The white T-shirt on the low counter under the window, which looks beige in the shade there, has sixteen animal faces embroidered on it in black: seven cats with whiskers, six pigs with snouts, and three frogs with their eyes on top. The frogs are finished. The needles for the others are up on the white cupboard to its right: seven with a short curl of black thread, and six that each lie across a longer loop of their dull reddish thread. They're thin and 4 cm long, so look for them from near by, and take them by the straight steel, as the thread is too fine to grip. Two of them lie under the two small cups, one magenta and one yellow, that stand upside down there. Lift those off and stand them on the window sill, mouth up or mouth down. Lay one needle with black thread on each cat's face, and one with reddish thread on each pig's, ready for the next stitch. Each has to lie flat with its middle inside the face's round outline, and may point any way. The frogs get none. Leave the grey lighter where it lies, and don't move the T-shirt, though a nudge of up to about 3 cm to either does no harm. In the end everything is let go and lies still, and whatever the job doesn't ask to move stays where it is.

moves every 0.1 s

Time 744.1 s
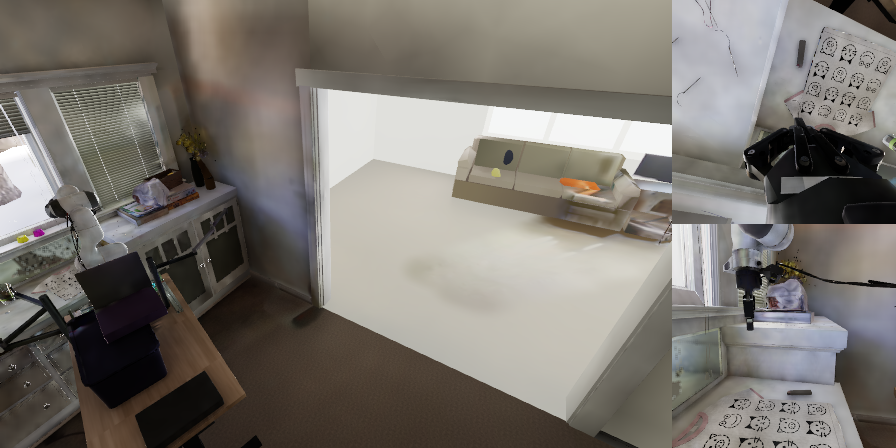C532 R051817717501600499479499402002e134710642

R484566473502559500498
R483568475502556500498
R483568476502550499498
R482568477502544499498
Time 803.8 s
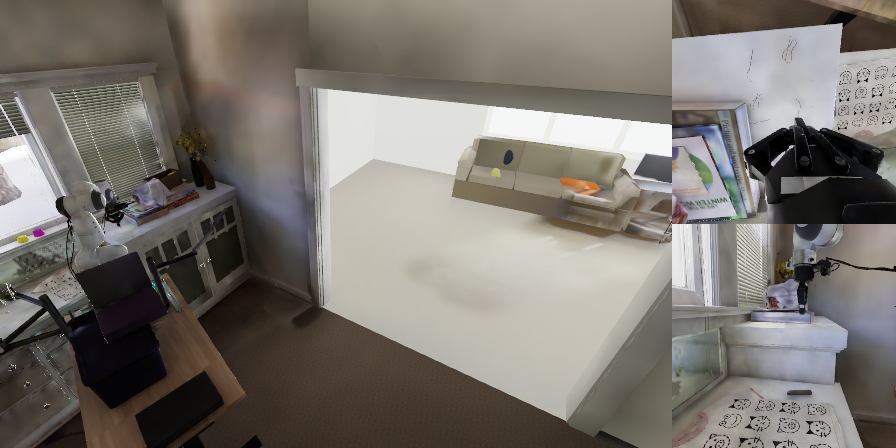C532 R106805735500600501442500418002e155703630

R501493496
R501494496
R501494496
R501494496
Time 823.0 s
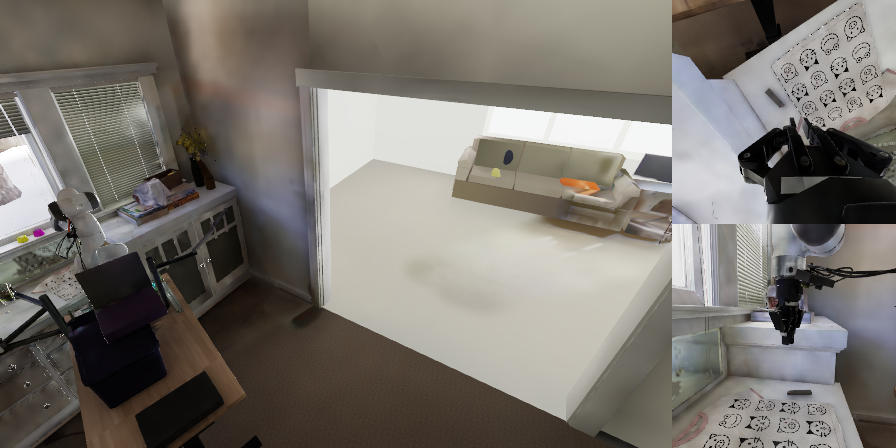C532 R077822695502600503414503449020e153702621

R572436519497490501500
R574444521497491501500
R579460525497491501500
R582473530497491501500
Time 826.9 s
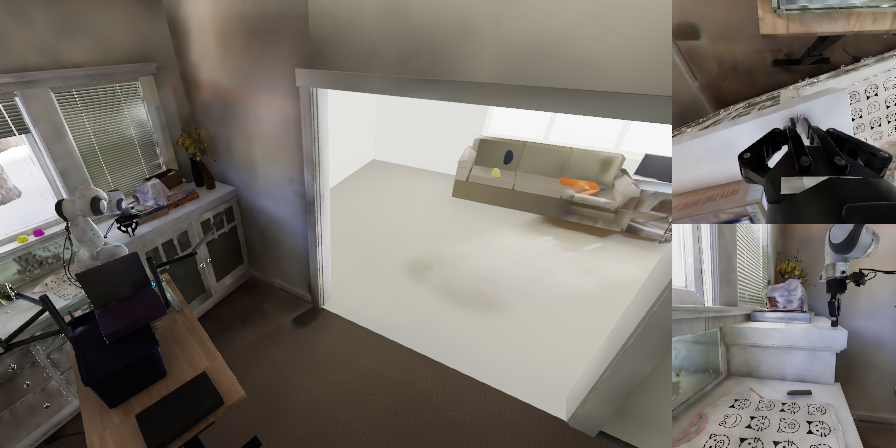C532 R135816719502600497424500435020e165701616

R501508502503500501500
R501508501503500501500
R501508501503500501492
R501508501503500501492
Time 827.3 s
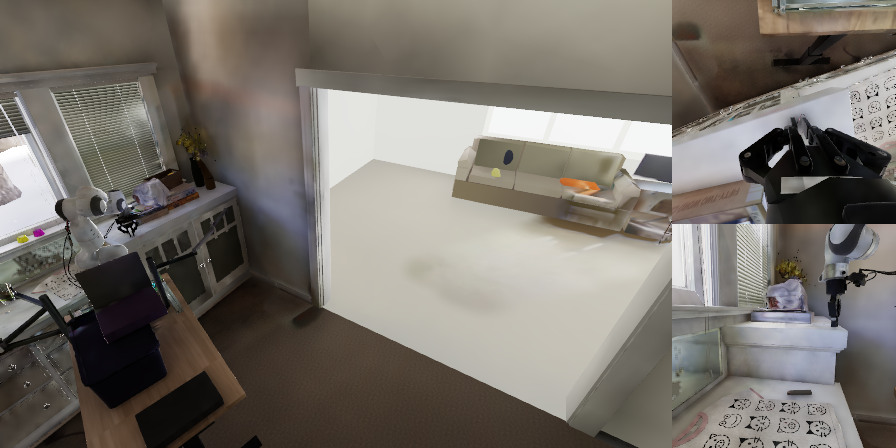C532 R135817720502600498424500435014e165701616

R500508501503500501488
R500507500503499501494
R500507500503499501491
R500506499502500501495
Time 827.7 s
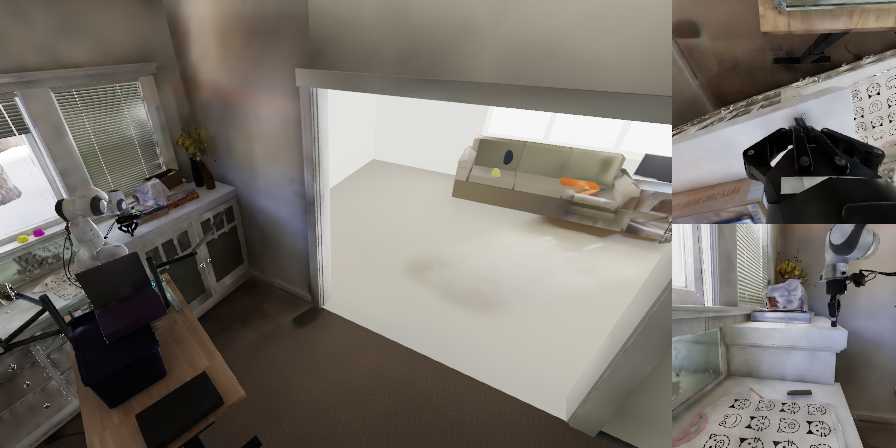C532 R135817720501600499424500435003e165701616

R500506498502500501495
R501506498
R501498498
R501490498
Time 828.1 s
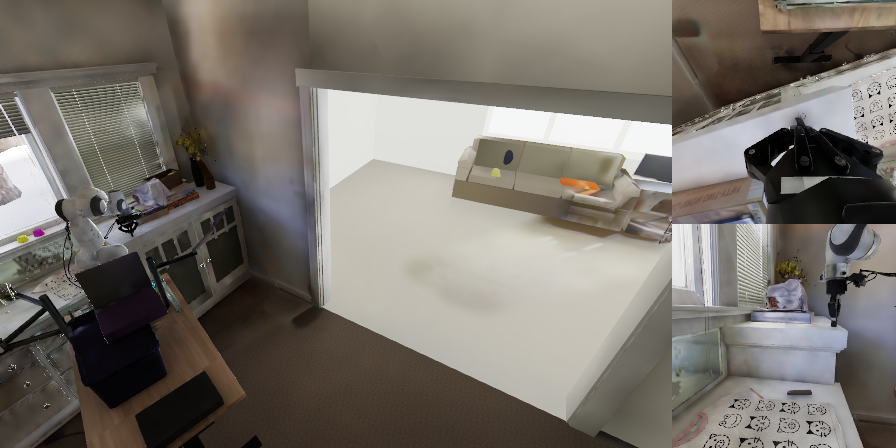C532 R135817720501600499424500435001e165701616

R501479498
R501468498
R501461497
R501458497
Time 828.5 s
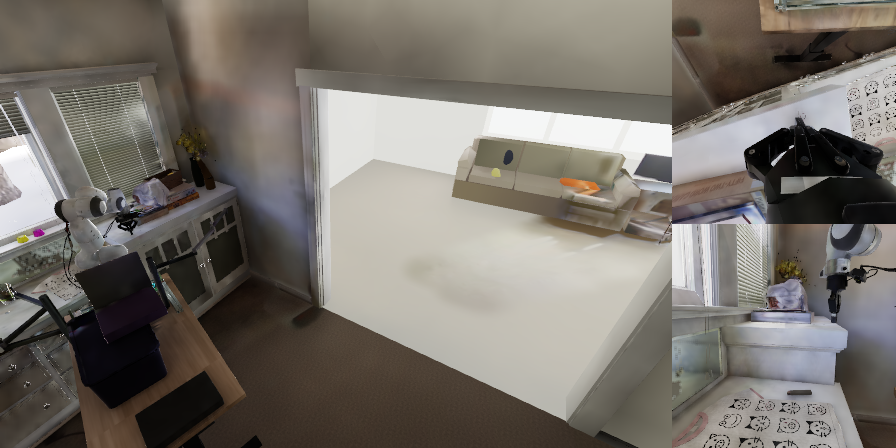C532 R135811721500600501424501435001e166702613

R501465496
R500472496
R500481496
R500487496
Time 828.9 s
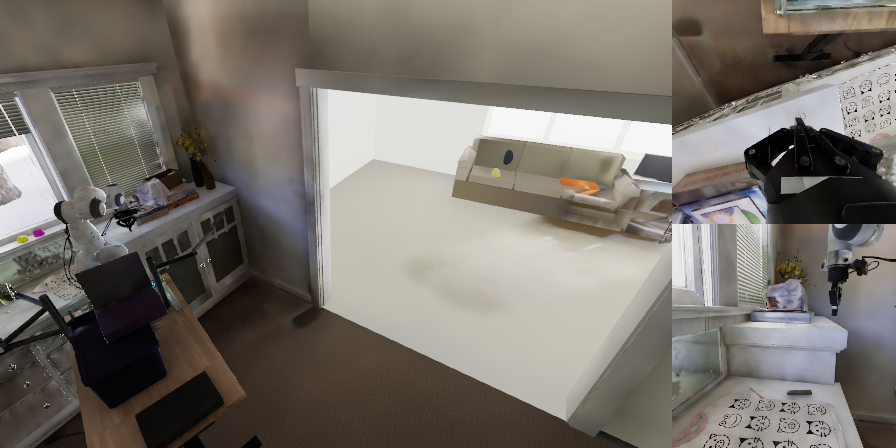C532 R135805721500600501424501435001e167702610

R500491496
R500491496
R499492497
R499493498
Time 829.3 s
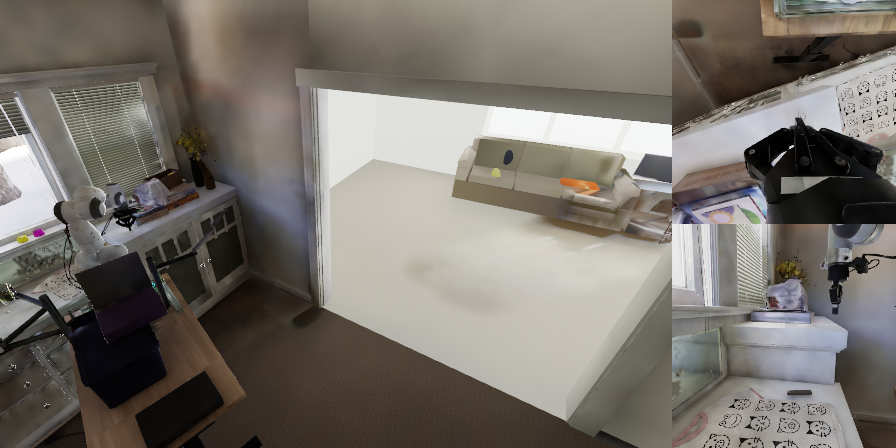C532 R135804720500600500424500435001e168702610

R499496499
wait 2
R501502500
R501502500
R501502500
R501502500
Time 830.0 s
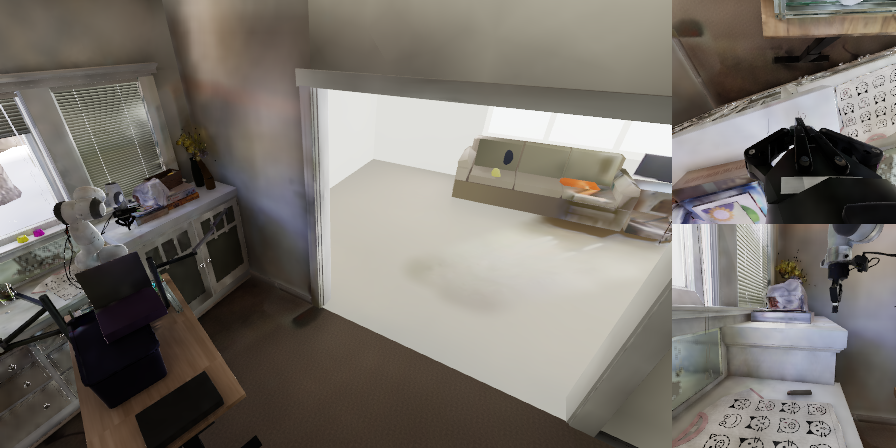C532 R135803720500600500425500434001e168702609

R501502500
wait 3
R494502493
R488501486
R476501471
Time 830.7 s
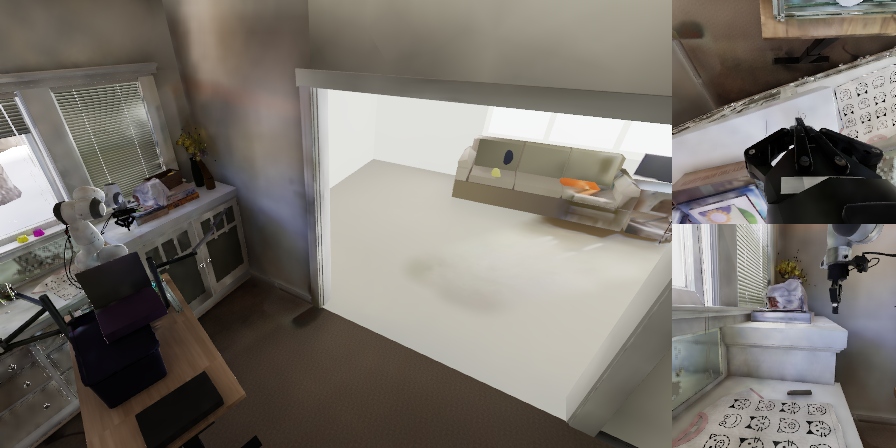C532 R134804718501600500424501434001e168702608

R467499458
R456499443
R450499432
R446505425
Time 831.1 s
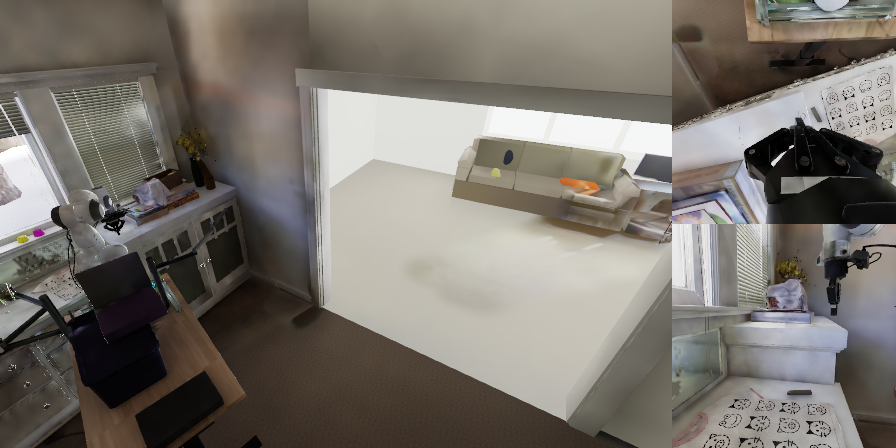C532 R121805704503600500425502434001e170703602

R445511422501501503500
R448523424500501503500
R450532428500501504500
R451541434501502504500
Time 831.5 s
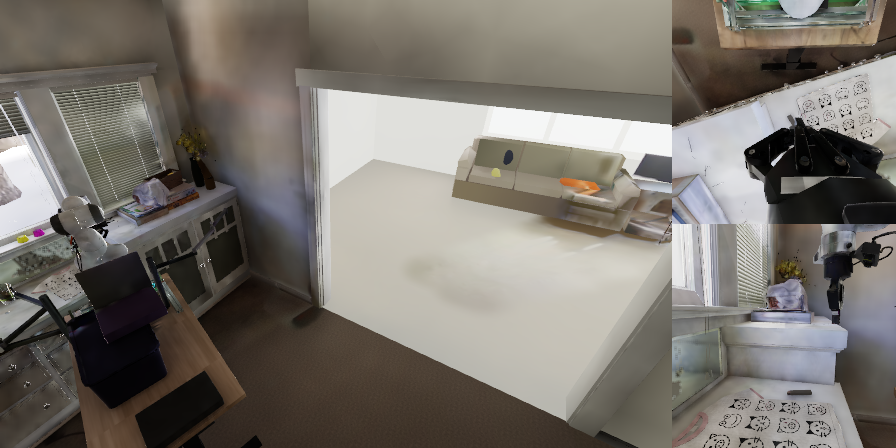C532 R106811681504600499426503433001e174706594

R451547439501502504500
R451550441501502504500
R451551442501502504500
R450552443500502504500
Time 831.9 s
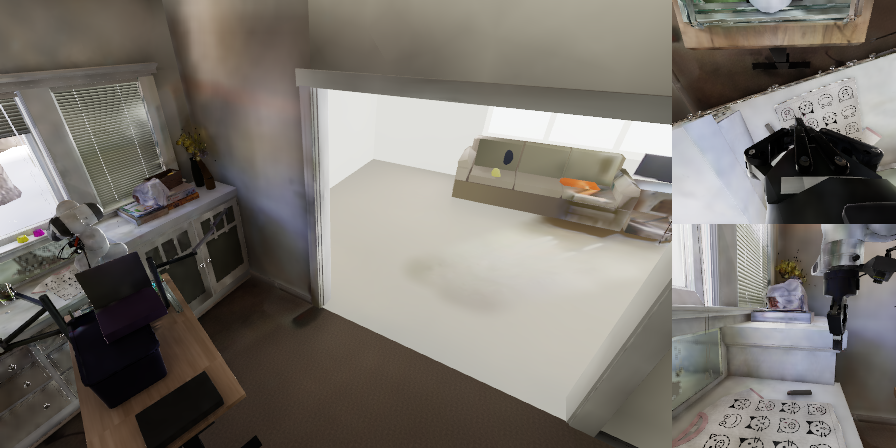C532 R093825662503600501426503433001e174705595

R449553443499502503500
R448554443499502503500
R446554443498502503500
R446556442497502503500
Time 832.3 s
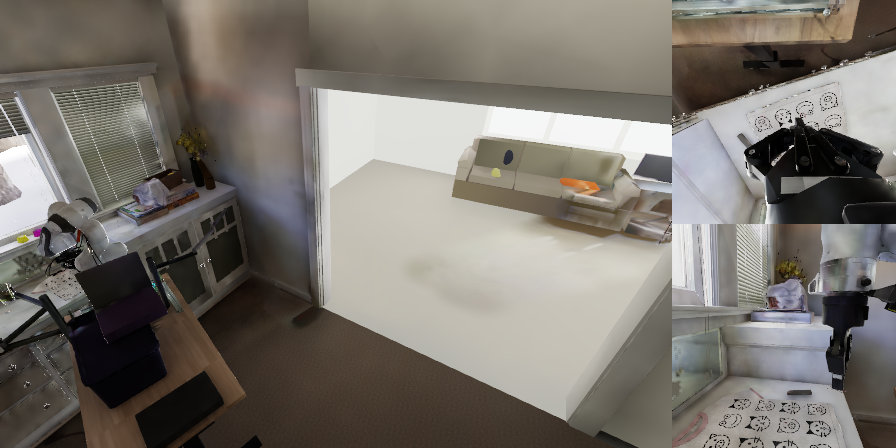C532 R082838647502600503426504433001e166703601

R446556442496503502500
R451557451496503502500
R457558461496502502500
R468553476496502502500
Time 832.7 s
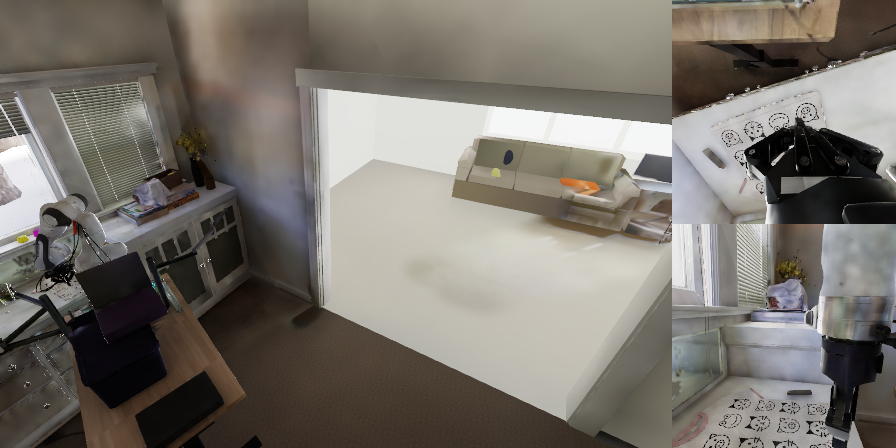C532 R070855630502600505426505432001e146703614

R476548486495503502500
R483537494495503501500
R487529499495503501500
R489520502497503502500
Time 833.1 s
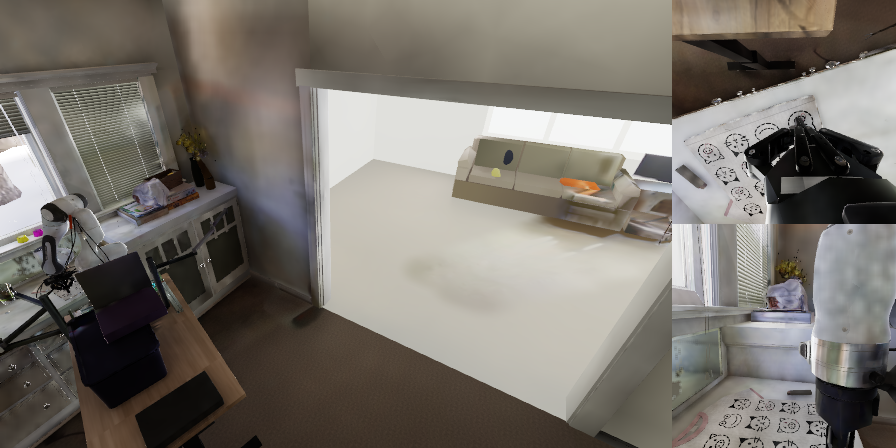C532 R067865627502600502426503433001e133707627

R490514502498502502500
R492508501499502502500
R492504500
R493502501
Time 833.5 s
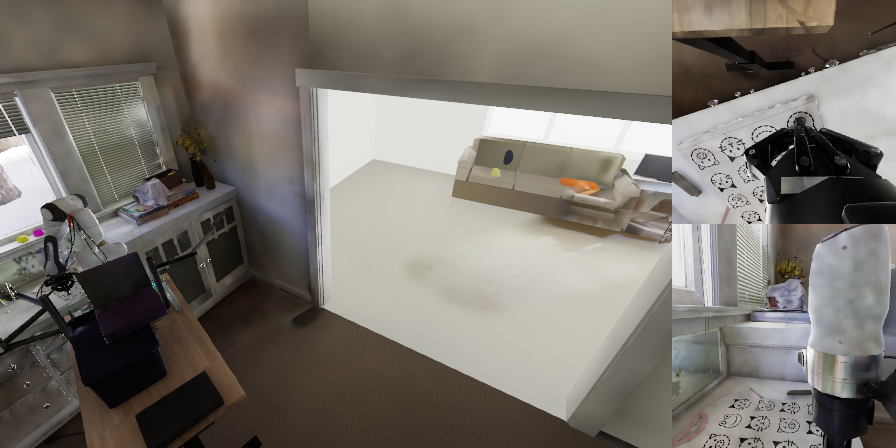C532 R067868626503600501425502434001e130709630

R493501502
R494501502
R494501502
R495501502
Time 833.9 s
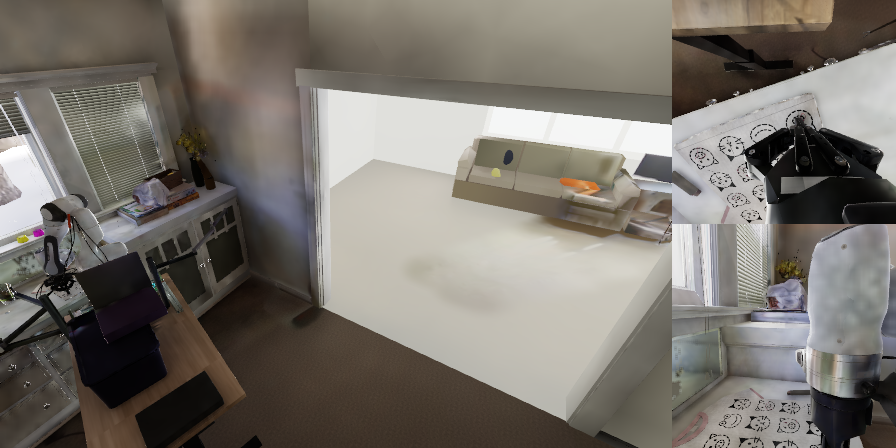C532 R066868627501600501425502434001e129709630

R497501501
hold
hold
hold
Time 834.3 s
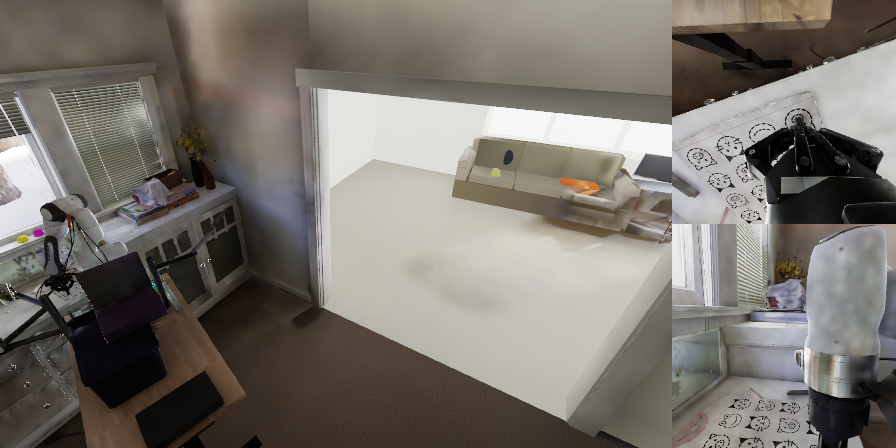C532 R065868627501600500424501435001e129709631

hold
hold
R500499500500500500520
R500498500500500500520
R500488501500500500516
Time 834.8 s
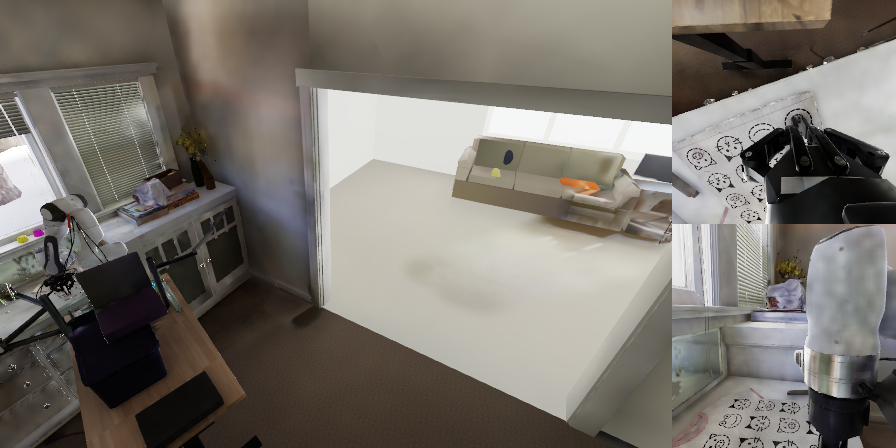C532 R065868627501600500424501435017e129709630

R501478501500501500507
R504460512
R509445525501501499500
R518437548503502499500
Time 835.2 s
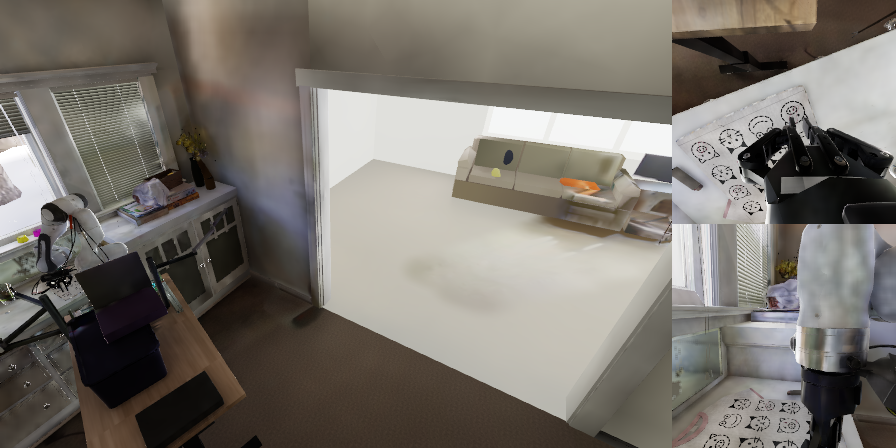C532 R062860629499600497422498437021e136706625

R525435565504502498500
R529436576503503498500
R531439580502504498500
R529441580500505499500
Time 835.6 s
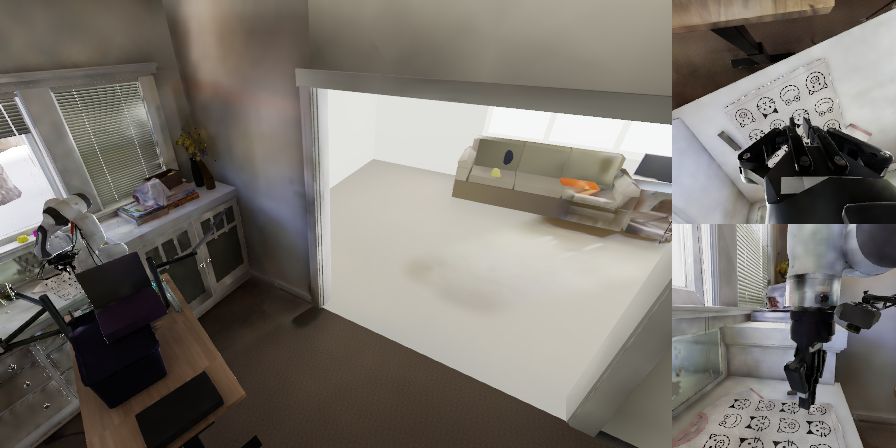C532 R067842652500600502419501441021e149702614

R526442577499506499500
R523443574498506499500
R521443573497506499500
R520443574497506499500
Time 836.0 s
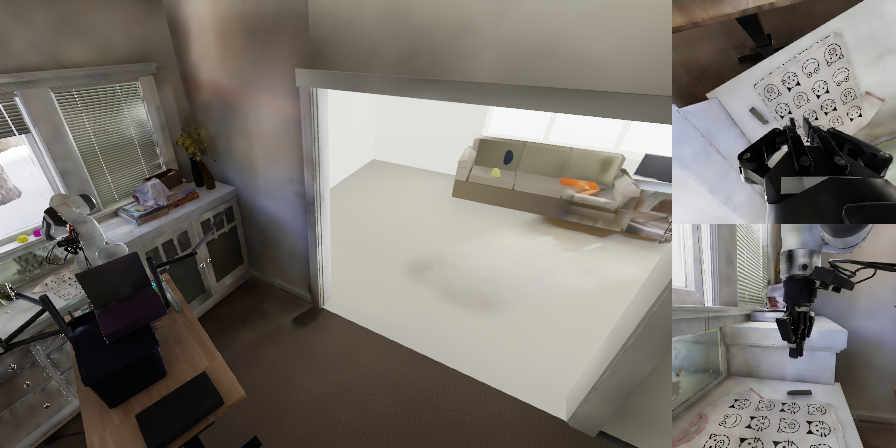C532 R072826676499600502414500448021e155702611

R521444575498505498500
R520446577498505498500
R519450577497505498500
R517461581496505498500
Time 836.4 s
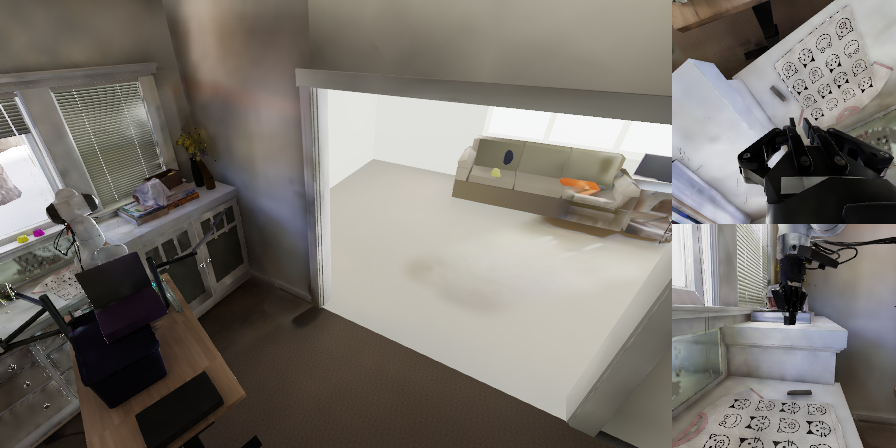C532 R078809700499600504410501456021e155702616

R517471585496505498500
R516486590496504498500
R515496593495504498500
R514504593495503499500
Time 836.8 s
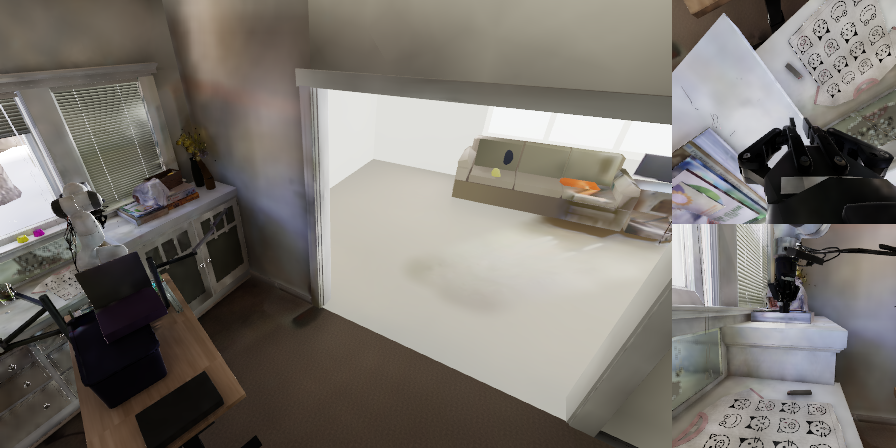C532 R083803727500600504407501463021e150703630

R513508593495502499500
R510508582495501499500
R508506571495500499500
R503503553496499499500
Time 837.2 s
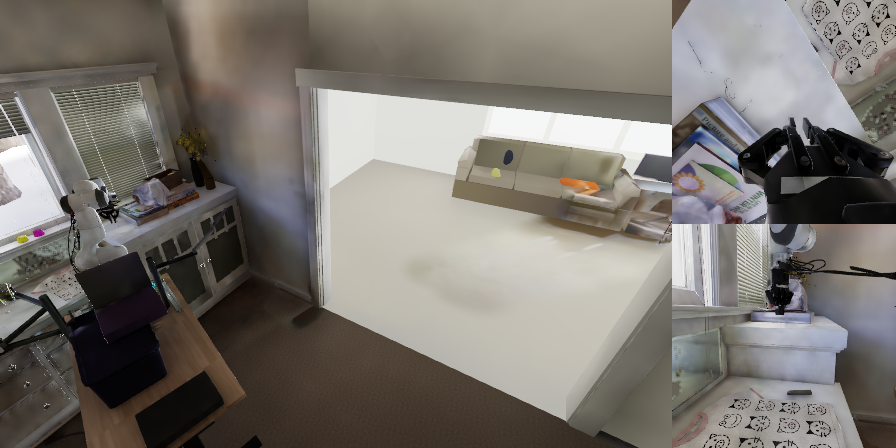C532 R088806751500600503406501467021e145709647

R500500539496498500500
R498498524497498500500
R498496514497497500500
R499495507497497500500
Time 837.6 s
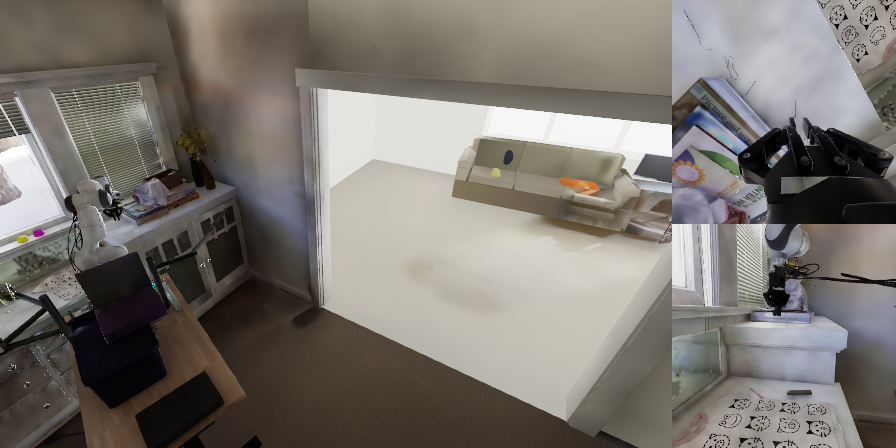C532 R088807760500600502405501468021e143713655

R500495502497497500500
R500495499497497500500
R500496498497497500500
R500497497497497500500
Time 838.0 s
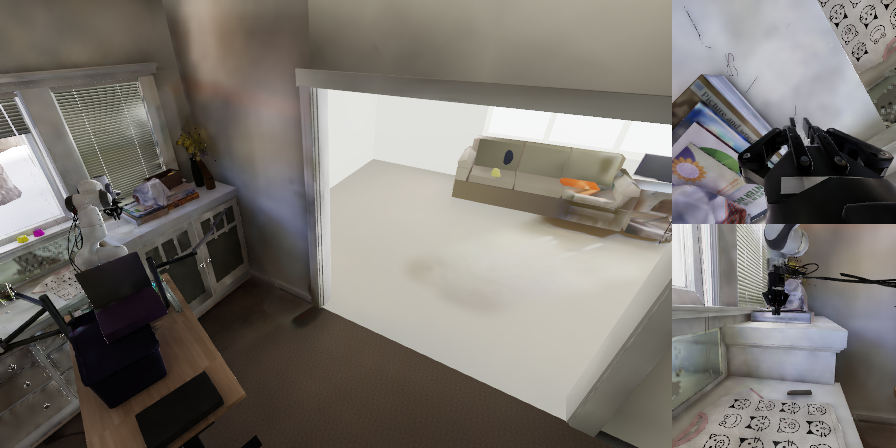C532 R088807760501600502405501468021e143714656

R500497497497497500500
R500497498497497500500
R499498499
R498499499
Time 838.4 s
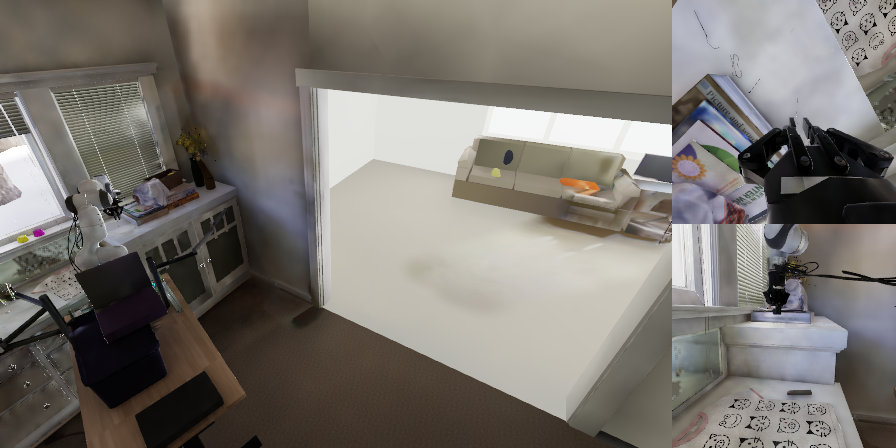C532 R088806760502600500406501465021e143714656

R497500499
R497501499
R497500498
R498500498
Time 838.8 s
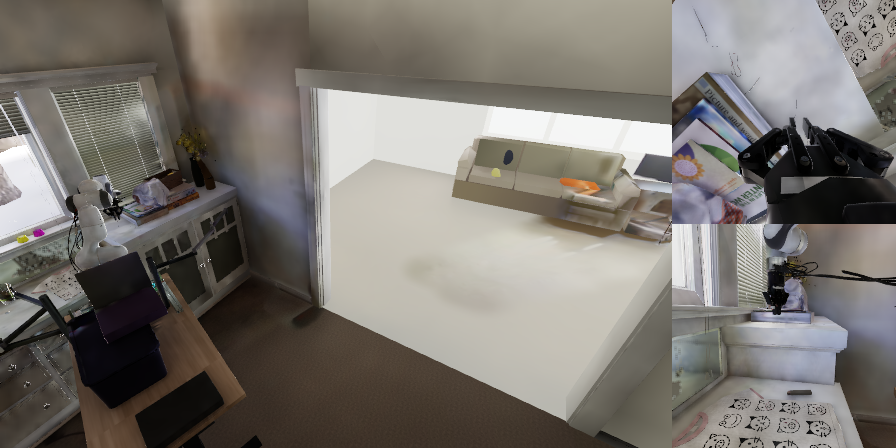C532 R088806760501600500406501465021e143714657

hold
hold
hold
hold
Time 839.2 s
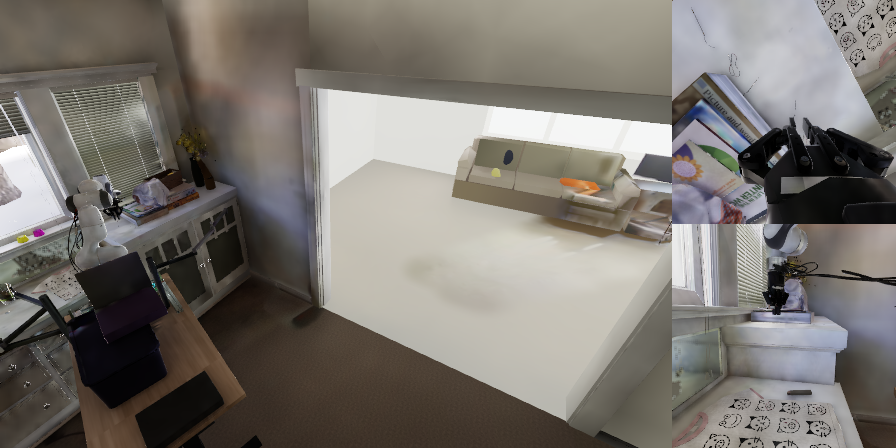C532 R088806760501600499406500465021e143715657

R502506493
R504513486
R504521485
R504526486
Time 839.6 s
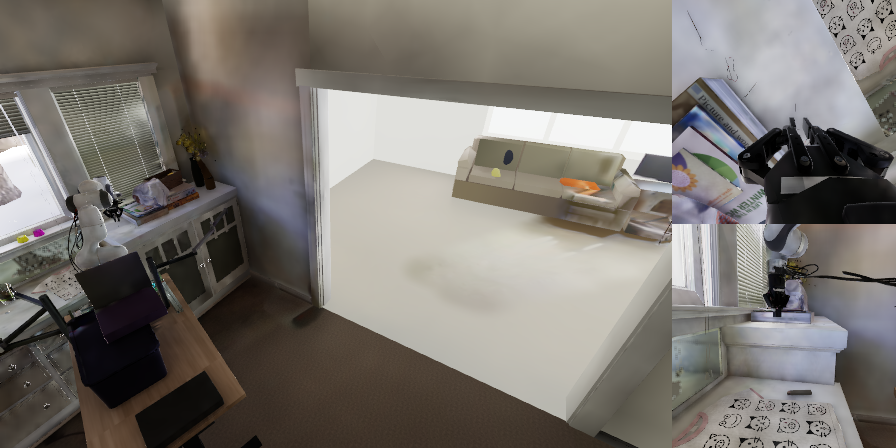C532 R088810758501600497406500465021e143714657

R503524491
R502520494503500501500
R502515496503500501500
R501512498503500501500
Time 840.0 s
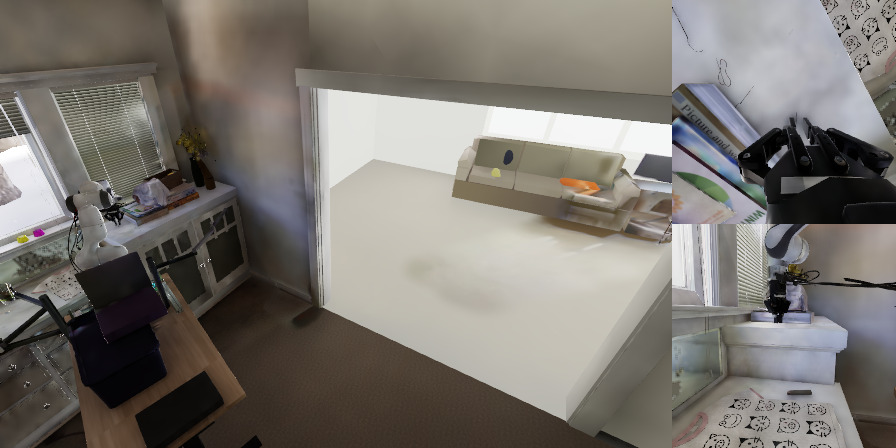C532 R088815756501600497406500465021e143714657

R501509499503500501500
R501508500503500501500
R501508500503500501500
R501508501503500501500
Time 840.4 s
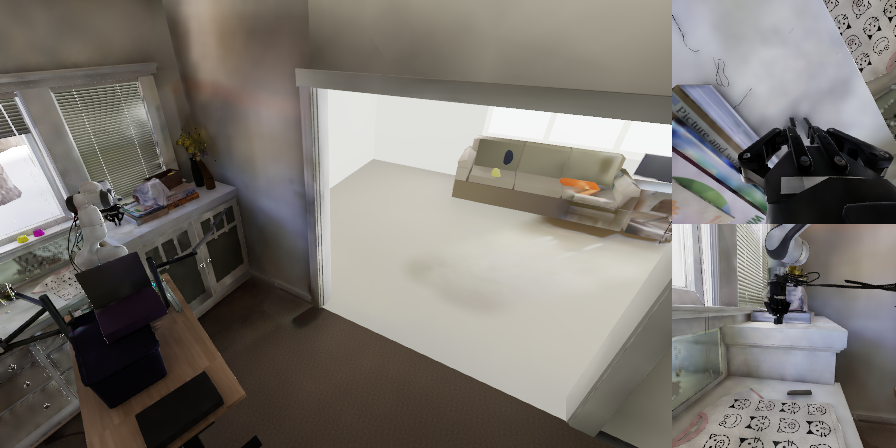C532 R088816756501600497406500465021e143714657

R501508500503500501500
R501509500503500501500
R501509500503500501492
R501510500503500500492
R502509499503500500487
R503508499502500500493
